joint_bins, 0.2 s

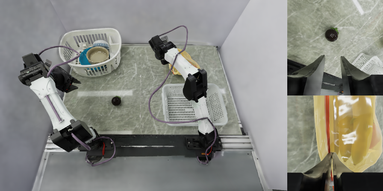R joints 30 137 132 -62 41 13, 496 -138 134, 59 -41 -70, -2 -87 50, 3. L joints 35 73 89 -82 24 -23, 230 367 278, 53 -12 -84, 64 -58 50, 28. Camera -173 44 923, 47 -1 -88, 0 -100 1

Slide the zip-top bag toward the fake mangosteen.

128 128 129 127 128 128 0 128 128 128 128 128 128 82
